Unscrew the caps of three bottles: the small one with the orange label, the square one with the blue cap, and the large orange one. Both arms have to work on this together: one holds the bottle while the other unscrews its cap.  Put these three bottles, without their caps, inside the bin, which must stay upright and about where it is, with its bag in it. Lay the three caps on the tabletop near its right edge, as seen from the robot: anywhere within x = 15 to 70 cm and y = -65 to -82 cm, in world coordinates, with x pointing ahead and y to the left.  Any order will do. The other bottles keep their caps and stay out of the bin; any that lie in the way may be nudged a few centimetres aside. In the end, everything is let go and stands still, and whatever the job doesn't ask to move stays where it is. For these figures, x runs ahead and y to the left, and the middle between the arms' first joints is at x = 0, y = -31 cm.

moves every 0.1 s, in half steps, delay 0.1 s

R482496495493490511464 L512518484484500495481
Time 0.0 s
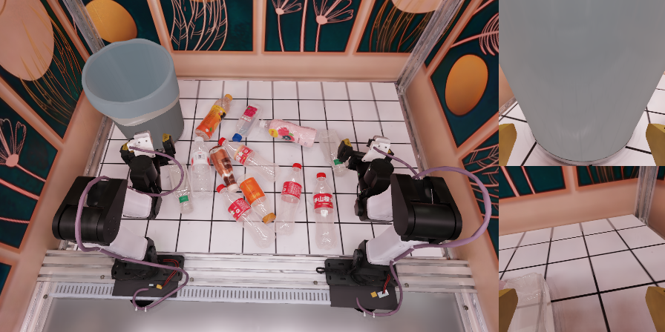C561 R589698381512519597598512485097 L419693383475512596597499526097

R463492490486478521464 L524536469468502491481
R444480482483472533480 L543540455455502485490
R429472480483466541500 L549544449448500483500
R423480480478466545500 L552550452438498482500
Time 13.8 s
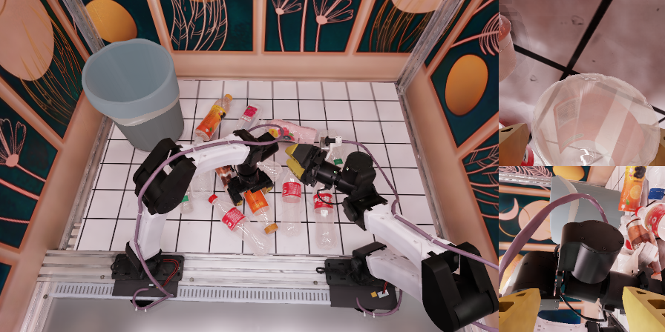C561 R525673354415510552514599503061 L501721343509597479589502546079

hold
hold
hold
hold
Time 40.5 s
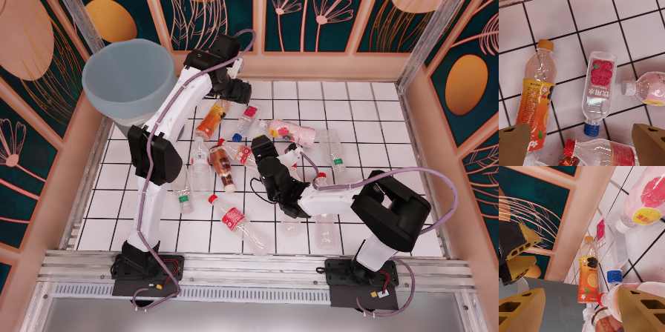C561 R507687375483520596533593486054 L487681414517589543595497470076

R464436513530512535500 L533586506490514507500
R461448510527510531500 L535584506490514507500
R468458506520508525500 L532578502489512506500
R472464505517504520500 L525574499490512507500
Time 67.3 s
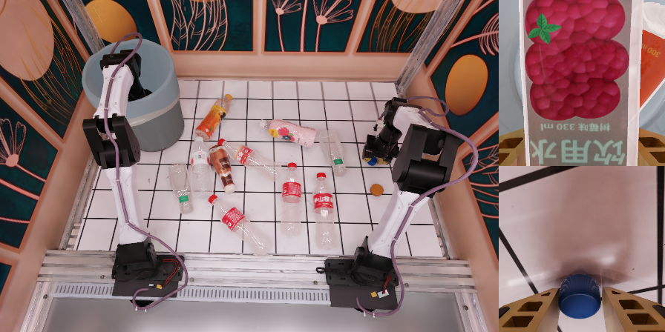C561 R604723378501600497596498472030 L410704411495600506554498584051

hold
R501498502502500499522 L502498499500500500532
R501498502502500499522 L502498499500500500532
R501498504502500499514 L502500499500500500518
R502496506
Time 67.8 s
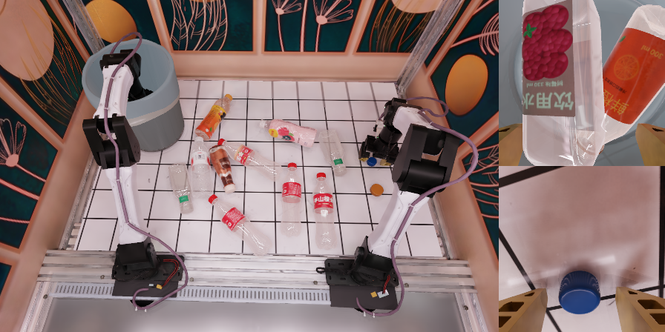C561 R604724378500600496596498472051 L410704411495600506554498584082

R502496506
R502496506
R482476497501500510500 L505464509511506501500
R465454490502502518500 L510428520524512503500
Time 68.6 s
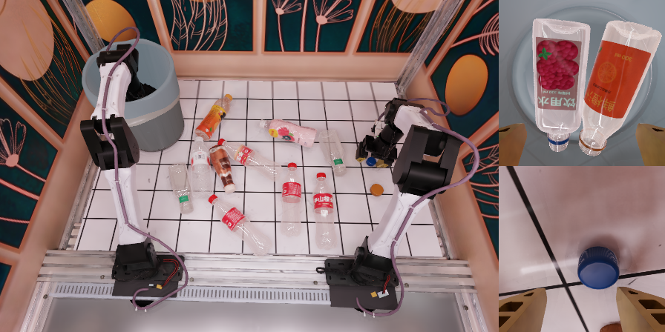C561 R599719376490599495595508472052 L409697414493599516557491582082

R461398510518504517500 L529338525551528509500
R450394509519504521500 L535330518554532510500
R459410509517504515500 L531358513545528509500
R453408511518506517500 L534350508545528509500
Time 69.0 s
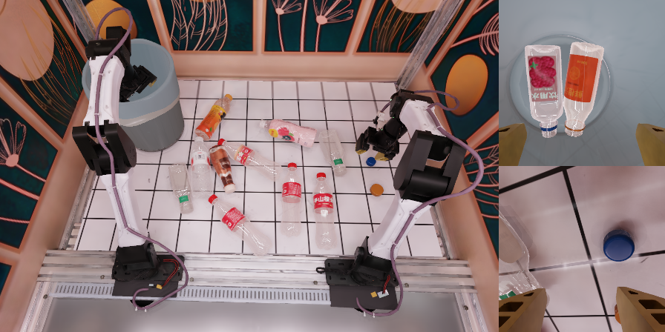C561 R595709377482598501594518472052 L411679417492593535564478573082

R455416516521506519500 L536364501540528508500
R455416523523506520500 L541364498541530510500
R460420525524504518500 L544364493540530508500
R460420532526504517500 L550360486542532508500
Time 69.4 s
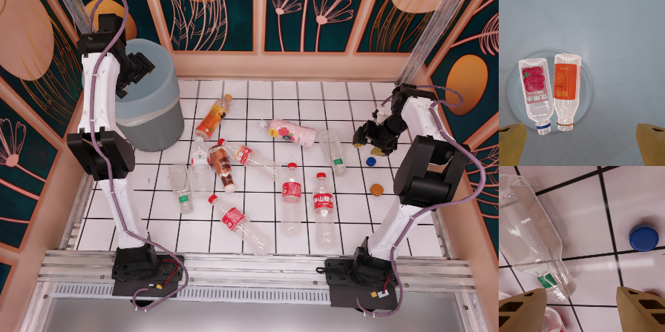C561 R589702378474596507592527472052 L414666417491588547571473565082

R456422535529504518500 L555362483540534508500
R462430533528504514500 L552382484536532508500
R457428537531502518500 L564390482532534509500
R452426540534502521500 L573392479533536511500
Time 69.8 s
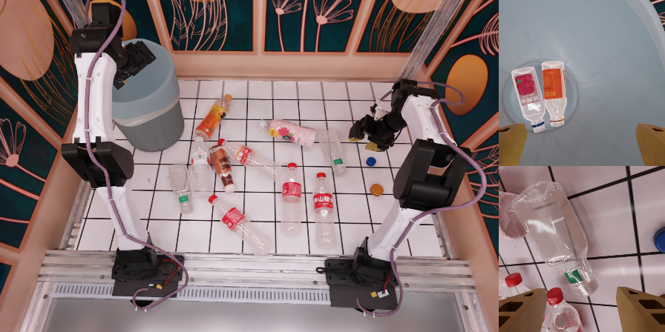C561 R584697380467593513589536473052 L418653415493582558579469553082

R461436537528502516500 L560408483528532508500
R456438533527502519500 L569408478528534510500
R450442528526502523500 L574408475528534510500
R442438529527500527500 L588414472526538511500
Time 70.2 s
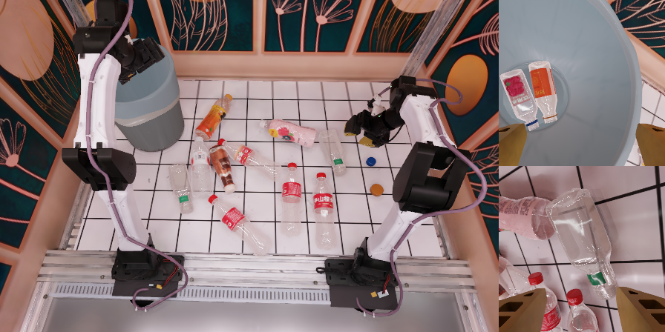C561 R578693383458589520586546476052 L427646413498578562586470540082

R434440525529500531500 L600420471525540513500
R432442523527498531500 L600434471523540514500
R431446522525498534500 L594444473521538514500
R432444525525498534500 L588458474517536515500
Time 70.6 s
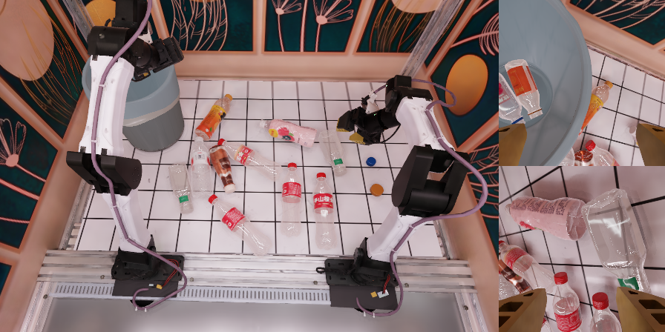C561 R571690384448582524580557479052 L442643410506576564593472525082

R432444523527498533500 L584470480516534518500
R432440523527498533500 L581486483512532519500
R432436523528498535500 L577498486513530521500
R434434523528496535500 L571508492511528522500
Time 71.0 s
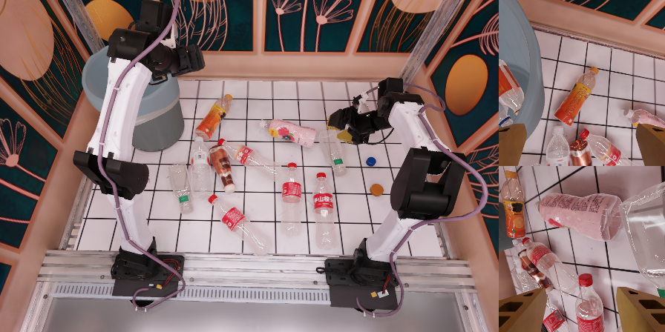C561 R561688386436571528570570483052 L457645407511577562598480507082

R434434523528496535500 L566516496511528522500
R433432521528494535500 L559516502513526521500
R433428521528494535500 L557528507511526522500
R435426520528492535500 L551536509510526520500
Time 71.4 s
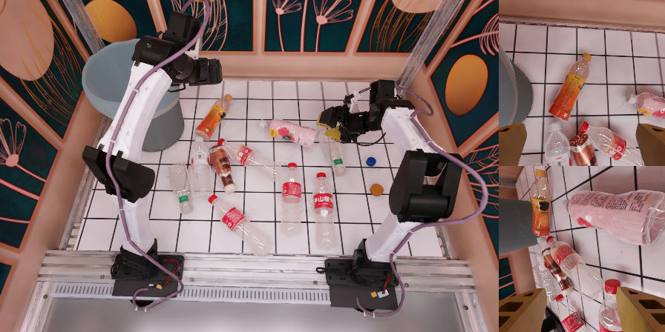C561 R552686387426560530559580487052 L467653405510580559599491495082

R436424518528492535500 L548544514510526520500
R436424516528490535500 L541556517508524520500
R435422514528490535500 L536556520510524520500
R435420514528488535500 L528560523510524518500
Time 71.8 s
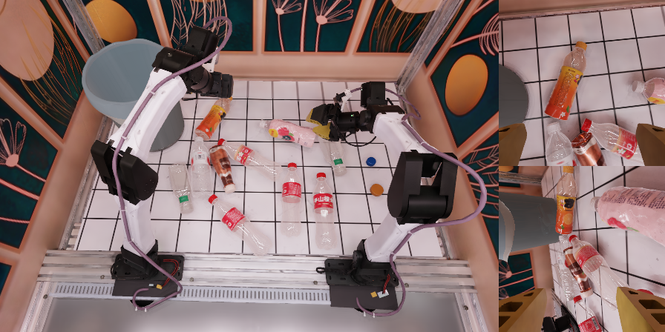C561 R544683389418549530549587491052 L472663405509583556599499486082

R437418513528488537500 L523564526508526518500
R438416511528486537500 L513566529507526517500
R440420510528486535500 L508570531507526515500
R440420508528484535500 L497578530505526515500
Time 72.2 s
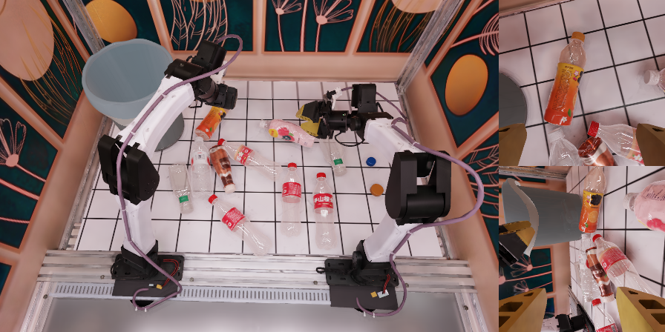C561 R535679390411535529536593497052 L474674406507584553597507476082

R439424507527484533500 L491580532504526513500
R441434506525482532500 L477576534506524511500
R445444507520482529500 L473568536504524507500
R460458506515486522500 L486546528505520503500
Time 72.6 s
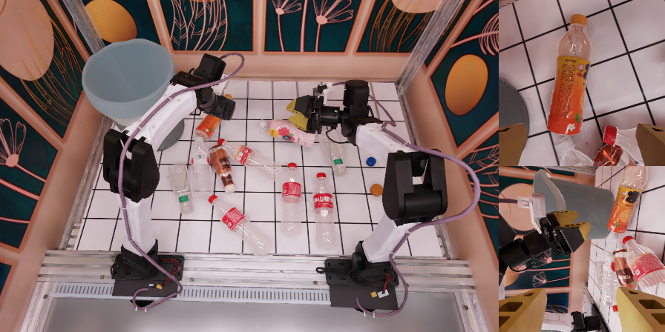C561 R526672391405518525521598506052 L469689409504586550593515467082

R470464503514490519500 L491536526506520500500
R474466504514494517500 L496532520506520498500
R474470504515494514500 L493532517504520499500
R476476503512494513500 L492530515502518499500
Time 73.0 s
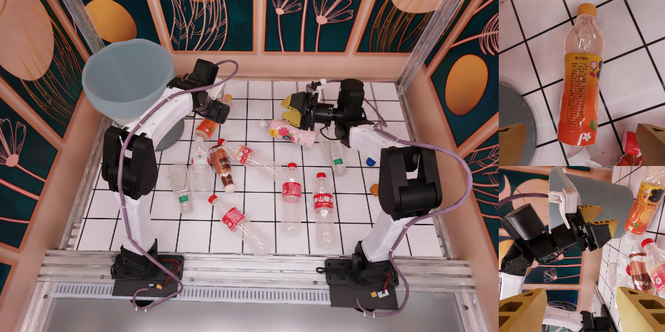C561 R522669392403511522513599509052 L465694411504586550591517463082

R480482504507496510500 L494528514502516499500
R482486503505496509500 L499526511501514497500
R484490503505498509500 L500524506501514497500
R484492503502498508500 L498524507501514497500
